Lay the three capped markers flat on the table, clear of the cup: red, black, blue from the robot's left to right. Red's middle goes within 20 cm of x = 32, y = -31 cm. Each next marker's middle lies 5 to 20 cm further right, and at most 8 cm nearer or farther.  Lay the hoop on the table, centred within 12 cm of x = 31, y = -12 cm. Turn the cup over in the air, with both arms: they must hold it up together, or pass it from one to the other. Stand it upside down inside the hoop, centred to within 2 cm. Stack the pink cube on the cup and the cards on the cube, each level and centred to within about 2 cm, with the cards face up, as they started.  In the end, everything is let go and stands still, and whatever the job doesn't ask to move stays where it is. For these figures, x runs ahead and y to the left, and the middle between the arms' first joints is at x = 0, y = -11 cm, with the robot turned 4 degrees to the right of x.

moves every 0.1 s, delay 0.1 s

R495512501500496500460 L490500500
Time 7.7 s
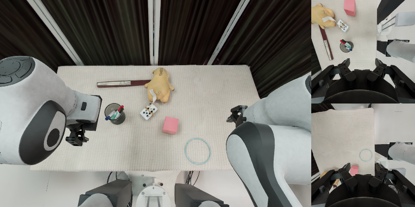C569 R564644277499600498494498400085e558556160 L442644283501600495494495400085e433556169

R491524502500493500460 L479500500
R485538503500489500460 L467500499
R482548503500487500460 L458500499
R481551503499486500468 L457500498
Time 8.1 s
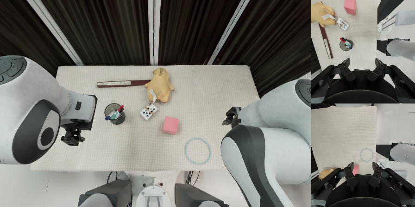C569 R561650278499600500502500400052e559555162 L435644283501600495495495400085e433556169

R481552503499485500478 L456500498
R481552503499485500487 L455500498
R480552503499485500500 L454500498
R485540502499488500500 L464500499
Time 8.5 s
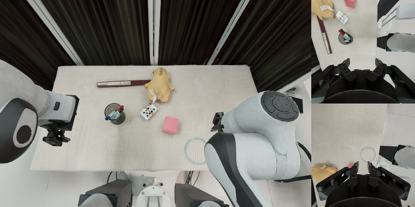C569 R556664279499600500515501401030e561552170 L423644283501600495495495400085e433556168

R485541502498488500500 L464500500
R484543503499488500500 L463501500
R482548504499486500500 L458501501
R485541501499489500500 L465502502
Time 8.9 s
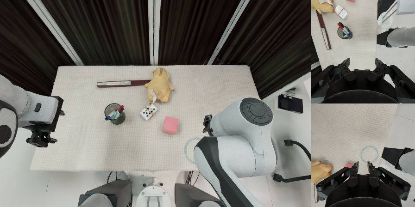C569 R552674281500600501527501404030e561550179 L413643282501600496495496400085e433556169

R486543501498489500500 L467503502
R488543501498489500500 L470503503
R489544502499489500500 L471503503
R490540500498491500500 L474503503
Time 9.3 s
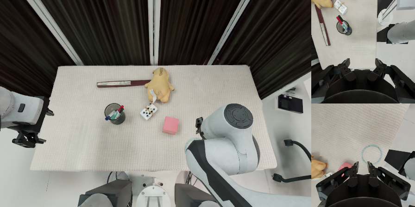C569 R548685281500600501536501407030e560548190 L405643282502600496495496400085e433555170

R492536499498492500500 L479503502
R494531499498494500500 L483503502
R495527500499495500500 L486503502
R495523500499495500500 L488503502
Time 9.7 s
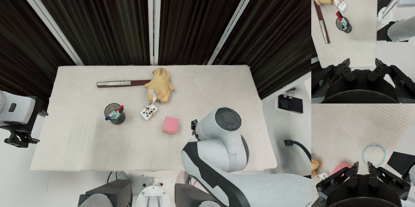C569 R546693282500600501541501409030e559548201 L401643282502600496495496400085e433555172

R496520500499496500500 L488503502
R496518500499496500500 L489503502
R497514500499497500500 L490503502
R497514500499497500500 L491503501
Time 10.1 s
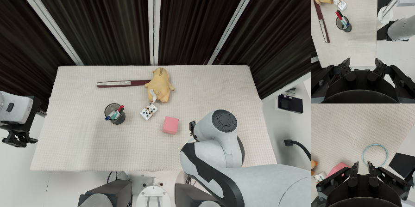C569 R546697282500600501543501410030e558549206 L400643282502600496495496400085e433554172

R497514500 L492503501
R497514500 L493503501
R497512500 L496502501
R498510500 L498501501
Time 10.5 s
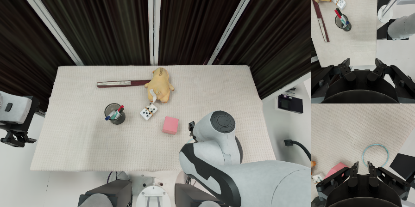C569 R546699281499600501544501410030e558549208 L398644283501600495495495400085e433554173

R498508500
R498506501
R498505501
R498505501
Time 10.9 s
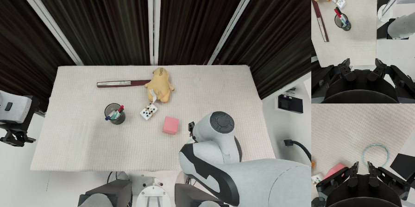C569 R546700281500600501544501410030e557549210 L398644283501600495494495400085e433554174

R498505501
R498504501
R499503500
hold
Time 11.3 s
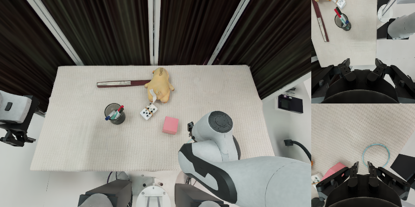C569 R545701282500600500545500411030e557549211 L398644283501600495494495400085e433554174

hold
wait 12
R502505501
R503511501
R504520502
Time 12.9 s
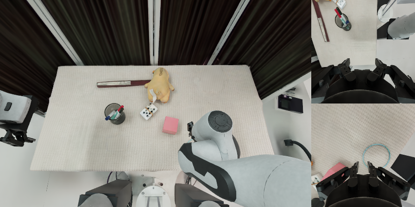C569 R545701282500600501545501411030e557550213 L398644283501600495494495400085e433554174

R505529501
R504534500
R504536500
R502531500
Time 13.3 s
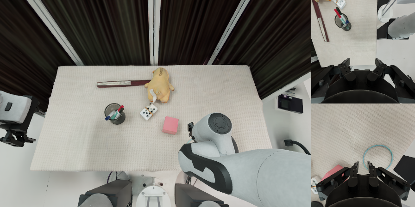C569 R546707282499600501544502410030e556551219 L398644283501600495494495400085e433554174

R502526502
R501520504
R501516505
R502512504
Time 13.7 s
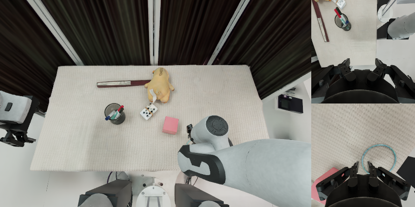C569 R546712282499600501544501410030e556554225 L398644283501600495494495400085e433554174

R502510503
R502508503
R502507503
R502507503499499499470
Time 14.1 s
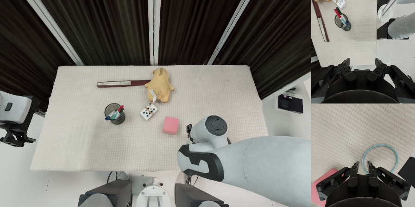C569 R546713282499600500544501410030e555554227 L398644283501600495494495400085e433554174

R502507503499499499470
R502507502499499499473
R501505501499499499483
R500503501500499500492
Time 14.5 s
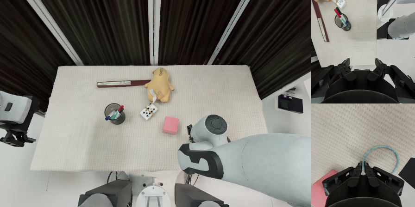C569 R547714283499600500545500411006e555555228 L398644283501600495494495400085e433554174

R499503500500500500494
R499503499500500500494
R499503499500500500494
R499503499
R499503499
R499503499
R499503499
R499494499
R499485499
R499476499
R500468499
R500465498
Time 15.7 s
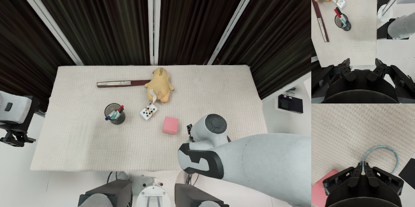C569 R547712283500600500545500411006e556554226 L398644283501600495494495400085e433554174

R500465496
R500472494
R500479492
R500486490
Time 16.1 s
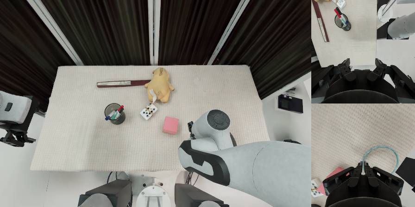C569 R547706285500600501545501411006e556552221 L398644283501600495494495400085e433554174

R500489489
R500491489
R500490490
R500490492
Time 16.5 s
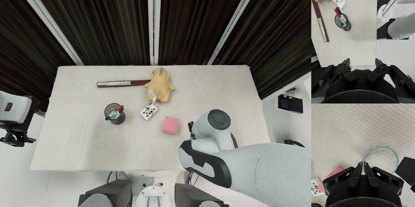C569 R547706284500600500545500411006e557551218 L398644283501600495494495400085e433554174

R499491495
R499493498
R498496500
hold
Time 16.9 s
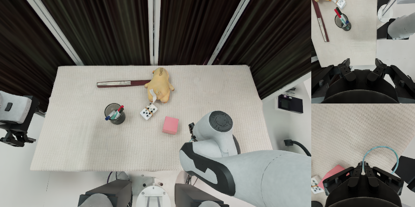C569 R547703282500600500546500411006e557550215 L398644283501600495494495400085e433554174

R500502501
R501503501
R501503501
R501503501
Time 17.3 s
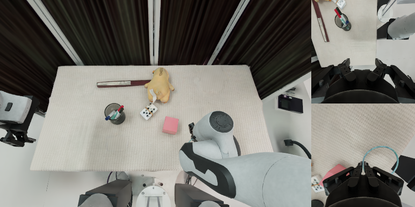C569 R547703282500600500545501411006e557550214 L398644283501600495494495400085e433554174

R500503501
R499503501
R499503501
R499502502
R500502502
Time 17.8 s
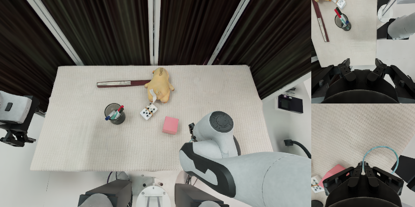C569 R547703282500600500545500411006e557550214 L398644283501600495494495400085e433554174

R500501503
R500500504
R500500504
R500500503
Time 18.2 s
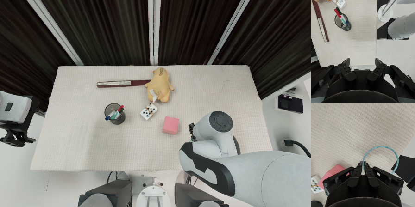C569 R547703282500600500545500411006e557550215 L398644283501600495494495400085e433554174

hold
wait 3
R491491499
R481483499
R469476498
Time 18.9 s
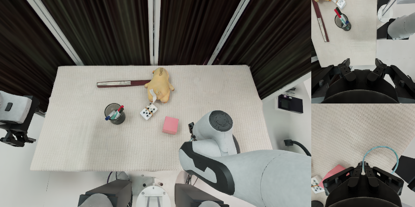C569 R546703283499600500546501411006e556550214 L398644283501600495494495400085e433554174

R459470495
R458469494
R456471492
R456475491
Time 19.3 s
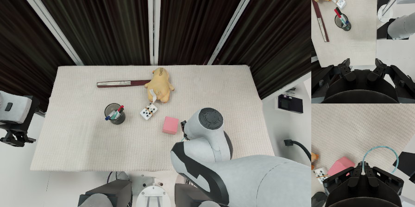C569 R534697284499600501547501412006e555549210 L398644283501600495494495400085e433554174

R454478491
R467484492499502499494
R466488492498503499494
R464492493498503499494
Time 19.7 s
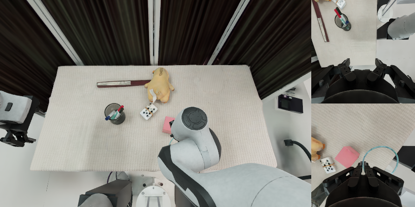C569 R522693283499600501547502412006e553549206 L398644283501600495494495400085e433554174

R457493493498503499494
R465495494498502499494
R463502494498502499494
R462508494498502498494
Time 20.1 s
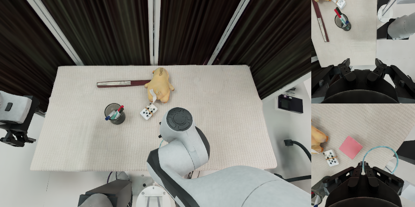C569 R511691282498600502547502412006e551549207 L398644283501600495494495400085e433554174

R458512494498503498494
R456520496498502498494
R457526498
R461530500
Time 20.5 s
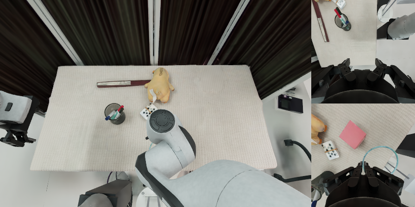C569 R498695280498600500546501411006e547551214 L398644283501600495494495400085e433554174

R468534501
R475534502
R481531502
R487525503
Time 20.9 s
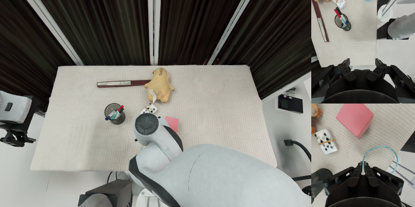C569 R490704279498600499546499411006e543555224 L398644283501600495494495400085e433554174

R492520504
R496516505
R498513505502501498494
R499511504502501498494
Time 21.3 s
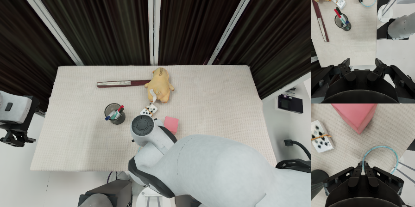C569 R488710279498600498546499411006e540558230 L398644283501600495494495400085e433554174

R499508504502501498494
R500508503
R500508504502500498494
R500506503503500498494
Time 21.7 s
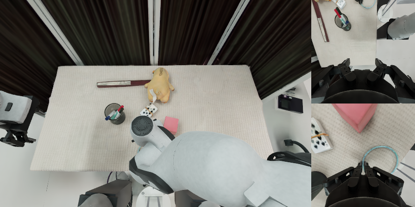C569 R487713279498600498545499411006e538560233 L398644283501600495494495400085e433554174

R501505503
R501504503
R501502503
R501502503
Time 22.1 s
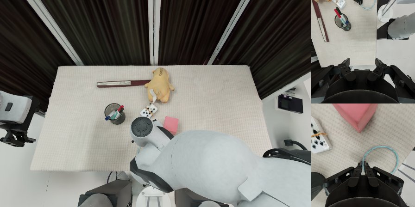C569 R487714279499600498545499411006e537561233 L398644283501600495494495400085e433554174

R501502503502500499524
R501502503502500499524
R501502502501500499523
R501501501501500499514
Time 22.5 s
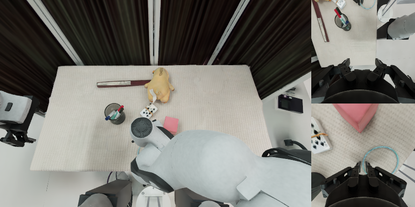C569 R487714280499600500545500411026e537561234 L398644283501600495494495400085e433554174

hold
hold
hold
hold
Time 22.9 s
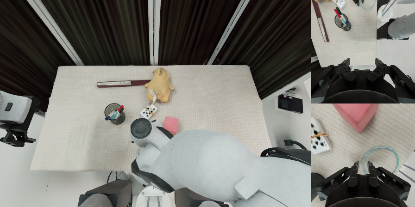C569 R487714280500600500545500411030e537561234 L398644283501600495494495400085e433554174

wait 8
R499489501
R498479502501499500500
R495469503505497499507
R493460502508495498507
R490459501514491496505
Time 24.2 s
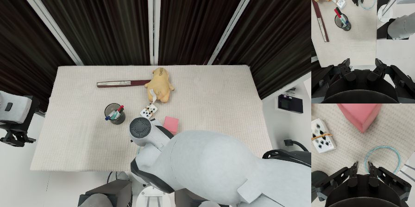C569 R485711282499600504547504412038e537559231 L398644283501600495494495400085e433554174

R489460502518489494500
R489465501521487493500
R489469502522487493500
R489471504522487494500
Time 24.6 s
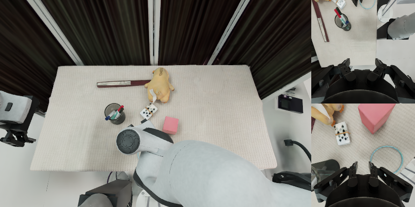C569 R479702284502597524560518422038e537557224 L398644283501600495494495400085e433554174

R488471507523487494500
R486470511524487494500
R484469512524488494500
R482468512525488495500
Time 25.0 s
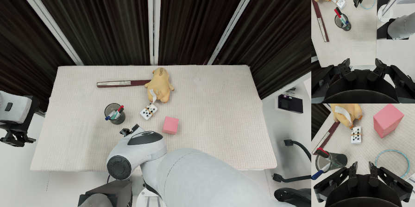C569 R474696285501589545572530438038e536555220 L398644283501600495494495400085e433554174

R481468512525487495500
R481469512525487495500
R481469511525487495500
R480469510525487495500
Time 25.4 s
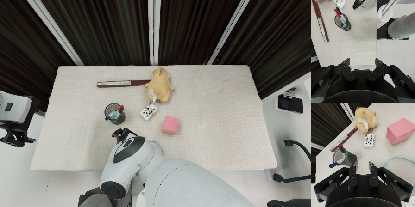C569 R468690289498576565582539458038e534555217 L398644283501600495494495400085e433554174

R480468509525486496500
R481470508523487496500
R483473507521489497500
R488478505517492497500
